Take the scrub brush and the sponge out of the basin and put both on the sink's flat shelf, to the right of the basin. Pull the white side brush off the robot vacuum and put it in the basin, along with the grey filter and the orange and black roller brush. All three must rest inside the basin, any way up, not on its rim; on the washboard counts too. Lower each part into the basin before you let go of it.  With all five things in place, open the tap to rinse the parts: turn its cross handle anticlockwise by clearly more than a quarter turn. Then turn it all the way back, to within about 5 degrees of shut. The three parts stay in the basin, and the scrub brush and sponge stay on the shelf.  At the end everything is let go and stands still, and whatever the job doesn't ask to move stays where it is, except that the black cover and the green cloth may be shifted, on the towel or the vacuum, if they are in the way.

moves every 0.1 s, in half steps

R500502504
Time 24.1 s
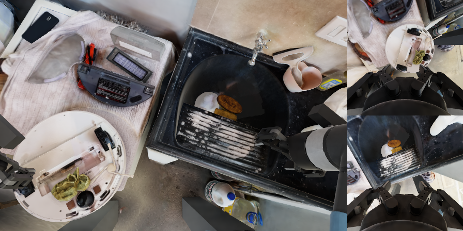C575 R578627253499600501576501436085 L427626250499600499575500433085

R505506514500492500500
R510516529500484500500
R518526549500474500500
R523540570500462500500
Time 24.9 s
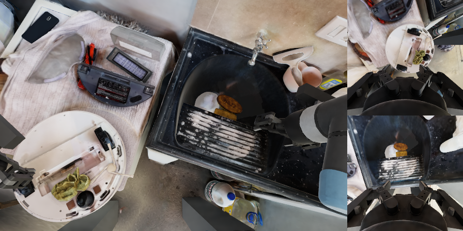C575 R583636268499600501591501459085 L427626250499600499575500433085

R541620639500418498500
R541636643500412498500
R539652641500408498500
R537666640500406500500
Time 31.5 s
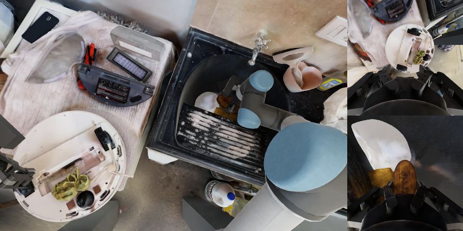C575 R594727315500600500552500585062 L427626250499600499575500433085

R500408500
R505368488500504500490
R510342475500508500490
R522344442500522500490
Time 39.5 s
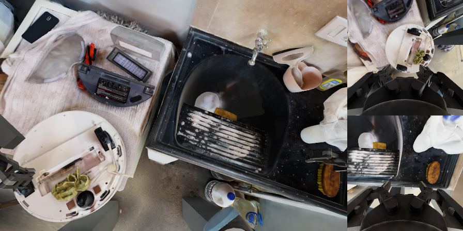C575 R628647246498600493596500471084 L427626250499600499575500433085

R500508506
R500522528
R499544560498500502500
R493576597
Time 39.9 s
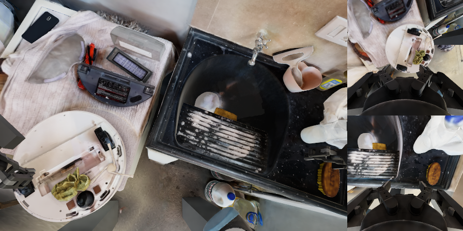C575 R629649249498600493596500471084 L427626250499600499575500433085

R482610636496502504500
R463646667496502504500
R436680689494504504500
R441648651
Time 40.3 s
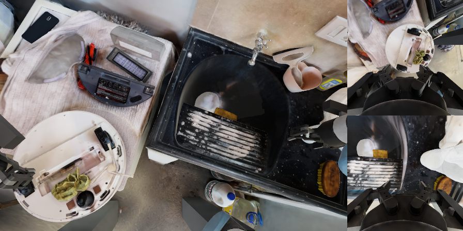C575 R627662264496600491595501470084 L427626250499600499575500433085

R415672653496504502500
R389694649494504502500
R405658616
R381682616
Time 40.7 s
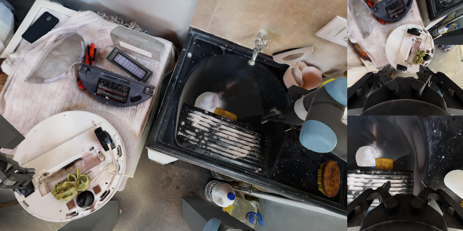C575 R616685284495599489595501468084 L427626250499600499575500433085

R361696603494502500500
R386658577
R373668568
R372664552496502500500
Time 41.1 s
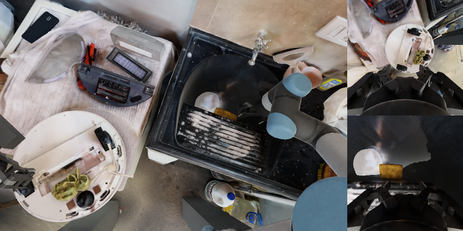C575 R602706294495599487595500468084 L427626250499600499575500433085

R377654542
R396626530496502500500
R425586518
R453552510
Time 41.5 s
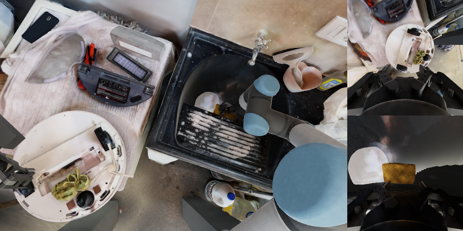C575 R590722298495599485594500467084 L427626250499600499575500433085

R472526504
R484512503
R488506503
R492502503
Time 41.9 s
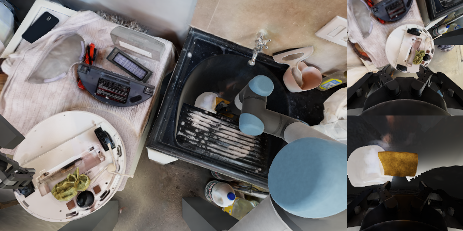C575 R588724298495599485594500467084 L427626250499600499575500433085

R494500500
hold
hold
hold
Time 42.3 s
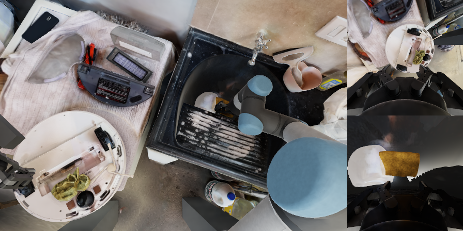C575 R587724299495599485594500467084 L427626250499600499575500433085

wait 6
R503500512504500500500
R504500524506502498500
R503500536510504497500
R504500546512504495500
R501502544512504495500
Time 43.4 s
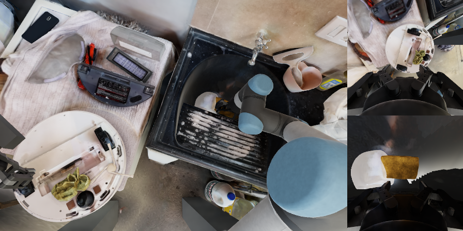C575 R588724302496599488594500466084 L427626250499600499575500433085

R500504548512504495500
R500504548512504495500
R500504550512504495500
R500504552512504495500
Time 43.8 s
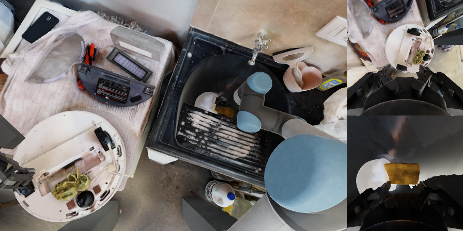C575 R588724307498600493593500464084 L427626250499600499575500433085

R500504548512504495500
R499516538508504497500
R498528526506502498500
R499538518
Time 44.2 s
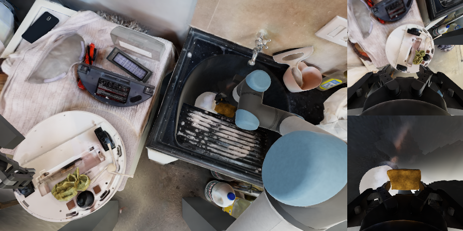C575 R588725312499600497593500463084 L427626250499600499575500433085

R499544512
R499536510
R499526510
R501516516
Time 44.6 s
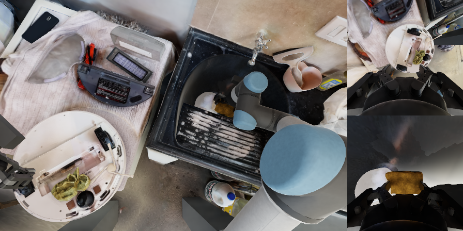C575 R588728313499600498593500463084 L427626250499600499575500433085

R504510522
R506508526502500498500
R506506528
R506506526504500498500
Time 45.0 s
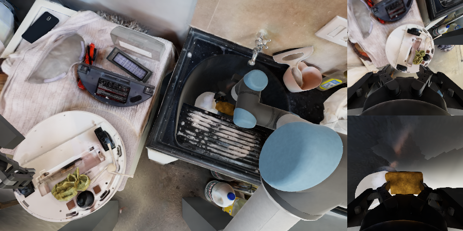C575 R589729315500600499593500463084 L427626250499600499575500433085

R504506524
R501484514
R498462504
R496462500500460500500
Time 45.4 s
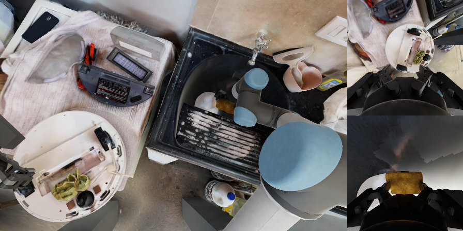C575 R590727317500600500593500463084 L427626250499600499575500433085

R496468500500420500500
R496480498500382500500
R496490500500354500500
R496496500500340500500
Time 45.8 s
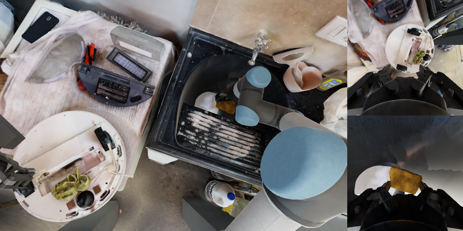C575 R590724317500600500600500504084 L427626250499600499575500433085

R496500500500332500500
R496500500500330500500
R496500500500332500500
R496500500500354500500
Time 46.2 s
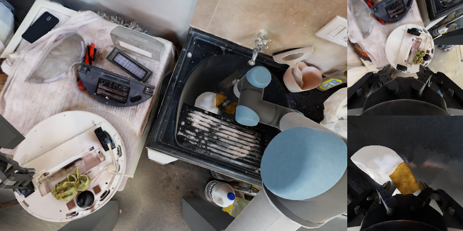C575 R590724317500600500575500567084 L427626250499600499575500433085

R496500500500376500500
R496500500500414500500
R496500500500446500500
R496500500500470500500
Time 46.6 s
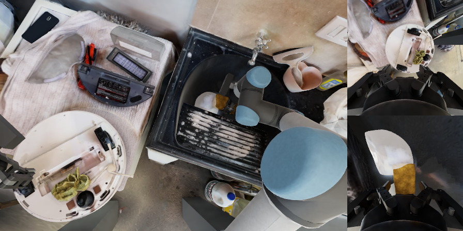C575 R590724317500600500543500590084 L427626250499600499575500433085

R496500500500486500500
R496502500500494500500
hold
hold
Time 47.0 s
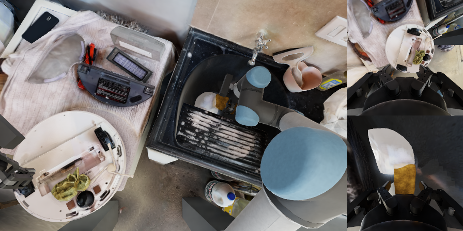C575 R590724317500600500538500593084 L427626250499600499575500433085

hold
hold
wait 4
R500516500
R500542498500498500500
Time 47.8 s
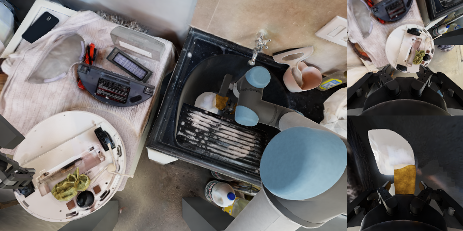C575 R589724317500600500538500593084 L427626250499600499575500433085

R498556498
R498550498
R498536500
R498520500
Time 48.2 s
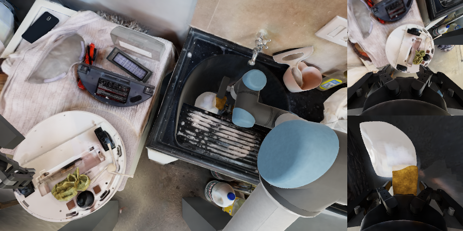C575 R589730317500600500537500593084 L427626250499600499575500433085

R500510500
R500504500
hold
hold
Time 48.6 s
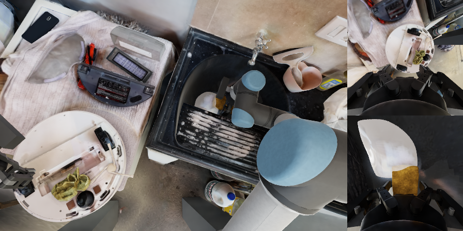C575 R589731317500600500537500593084 L427626250499600499575500433085

R500500500500498500460
R500500500500498500460
R500500500500498500460
R500498502
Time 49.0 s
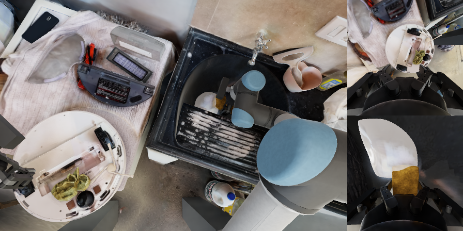C575 R589731317500600500536500593067 L427626250499600499575500433085

R500498502500500500460
R500498500500500500460
R500458500500500500460
R500416500500500500460
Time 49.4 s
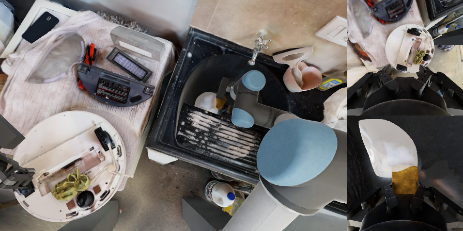C575 R589730317500600500536500593057 L427626250499600499575500433085

R504376498500500500460
R505348492
R518344473500512500490
R529346454500524500490
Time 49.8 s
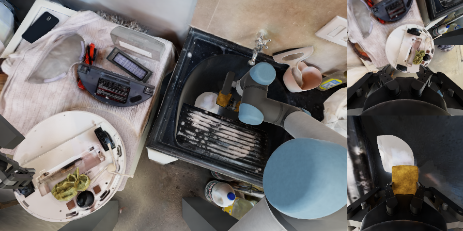C575 R589714316500600500537500593057 L427626250499600499575500433085

R547358430500538500490
R559368409500548500490
R568378396500554500490
R574384388500558500490
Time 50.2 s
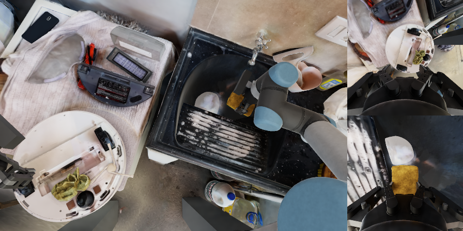C575 R594700308500600500550500587057 L427626250499600499575500433085

R575388384500560500490
R575390382500562500490
R575390380500562500490
R575390380500562500490
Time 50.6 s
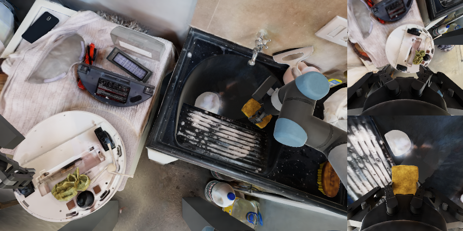C575 R604685293500600499572500570057 L427626250499600499575500433085

R557416407500546500490
R539442435502532500490
R523468462502518500490
R512484479500510500490
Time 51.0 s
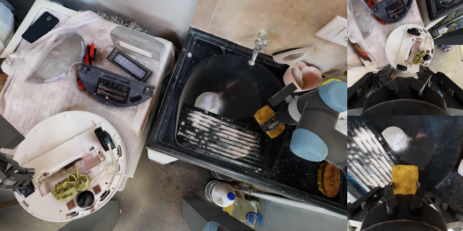C575 R610677284500600500581500558057 L427626250499600499575500433085

R505492488
R504496494
R502498496
hold
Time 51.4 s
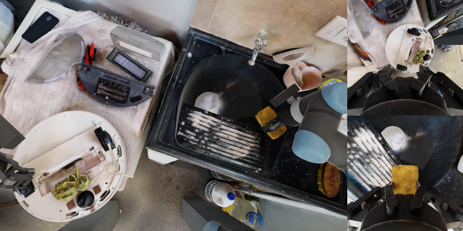C575 R611676283500600500582500557058 L427626250499600499575500433085

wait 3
R519504485500510500490
R562514439500538500490
R613526377500576500490
R650540314502612498490
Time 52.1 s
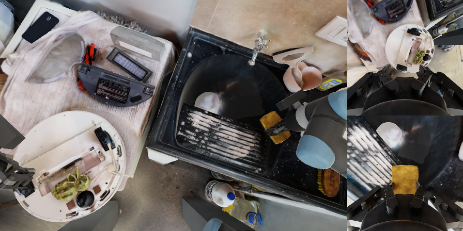C575 R617678277500600499590501544057 L427626250499600499575500433085

R626534336502598498490
R620542310502612498490
R598542312500610500490
R577538334500596500490
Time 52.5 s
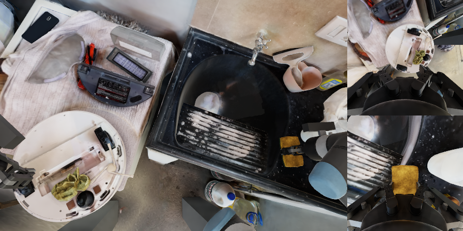C575 R632683254500600500600500500057 L427626250499600499575500433085

R551528378500570500490
R528518424500544500490
R515508459500524500490
R507504481500512500490
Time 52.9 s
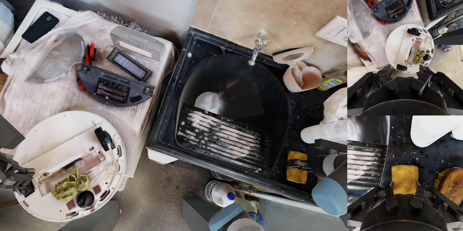C575 R637685243500600500597500477058 L427626250499600499575500433085

R503502492
R502500498
hold
hold
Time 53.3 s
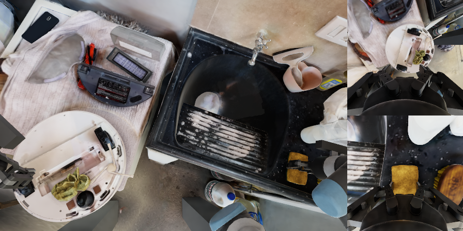C575 R637685242500600500597500475058 L427626250499600499575500433085

hold
hold
R500500500500498500527
R500500500500498500527
R500500500500498500527
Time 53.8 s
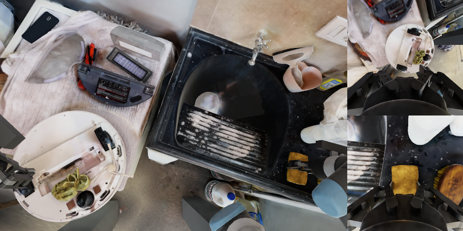C575 R637685242500600500597500475058 L427626250499600499575500433085

R500500500500500500527
R500500500500500500526
R500500500500500500512
hold
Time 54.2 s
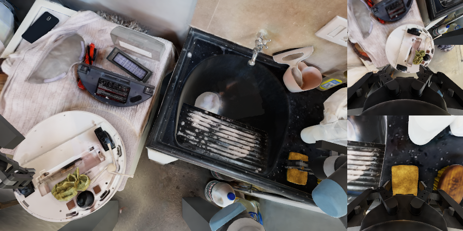C575 R637685242500600500597500475084 L427626250499600499575500433085

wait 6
R490458503500496500500
R478414506500494500500
R441392515500482498500
R408380523500472498500
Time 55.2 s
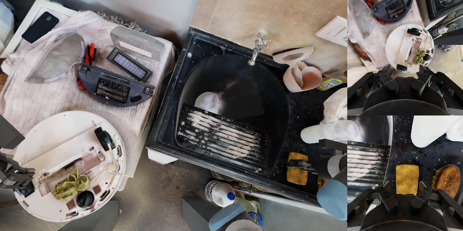C575 R634678243500600500598500478085 L427626250499600499575500433085

R378382529502464498500
R360386533502458498500
R388414525502466500500
R384416525500466500500
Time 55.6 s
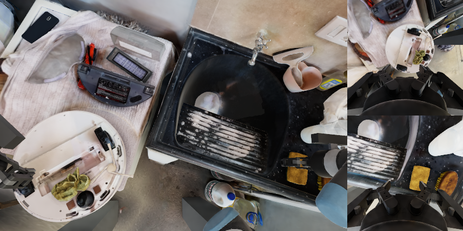C575 R620665246501600500600499493085 L427626250499600499575500433085

R378416527500464500500
R366408530500460500500
R354402533502456498500
R386422527502466498500
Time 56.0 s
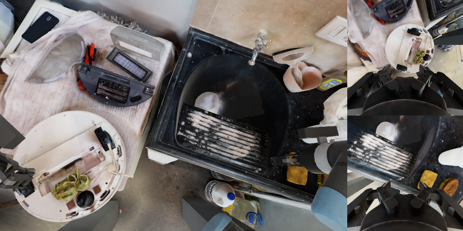C575 R605655250501600500600499509085 L427626250499600499575500433085

R382420527502466498500
R378416527500464498500
R366408530500460500500
R354400531500458500500
